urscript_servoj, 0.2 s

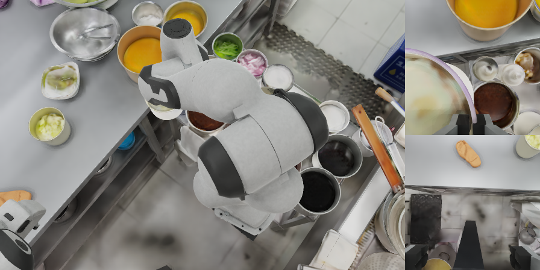R joints 1 -39 0 -159 -1 120 44, -326 -233 357, 0 1 -100, -4 100 1, 78. L joints -29 -17 7 -161 9 143 24, -332 366 241, 0 -7 -100, 16 99 -6, 3. Camera 31 27 1306, -18 23 -96, 78 62 0
servoj([0.0175, -0.6789, -0.0037, -2.7815, -0.0172, 2.0967, 0.7710]) # right
rq_move(0) # right
servoj([-0.5096, -0.2933, 0.1137, -2.8183, 0.1605, 2.4961, 0.4123]) # left
rq_move(245) # left

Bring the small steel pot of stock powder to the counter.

servoj([-0.4376, -0.3117, 0.1824, -2.8135, 0.2216, 2.4845, 0.5181]) # left
rq_move(255) # left
